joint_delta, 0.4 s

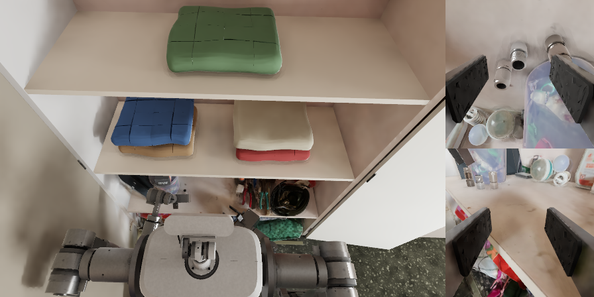R joints 91 -92 -93 -51 110 49 -132, 403 -83 44, 64 75 -17, 76 -65 1, 49. L joints -91 -96 -76 110 11 -89 -14, 453 210 85, 39 1 -92, -5 100 -1, 56. Camera -130 -50 1470, 57 1 -82, 3 -100 1

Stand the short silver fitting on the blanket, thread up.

R500500500502499499498499 L491516509461486534486486
